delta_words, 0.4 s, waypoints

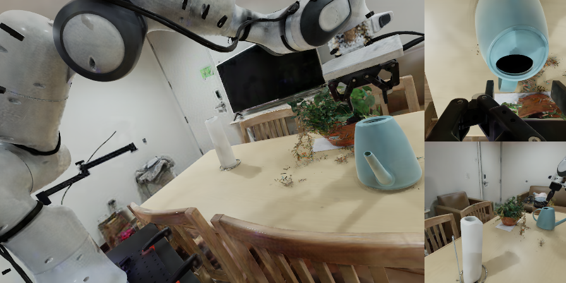R 365 198 552, 16 96 21, -80 1 60, 65. Camera 410, -10 22 97, 91 40 0

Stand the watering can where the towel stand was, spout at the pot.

R right 8 up 4 away 5 tipaway 2 ccw 1 tipright 1 close 1
